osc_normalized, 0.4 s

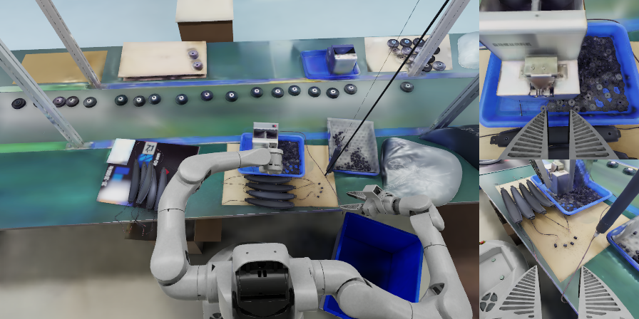R 364 -428 100, 40 49 -78, 77 -64 0, 69. L 558 -105 65, 36 -5 -93, -15 -99 -1, 35. Camera -95 39 1341, 49 0 -87, -4 -100 -2

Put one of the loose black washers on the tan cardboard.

[0.000, 0.000, 0.000, 0.000, 0.000, 0.000, -0.16, 0.049, -0.009, -0.050, -0.006, -0.010, 0.001, 0.42]
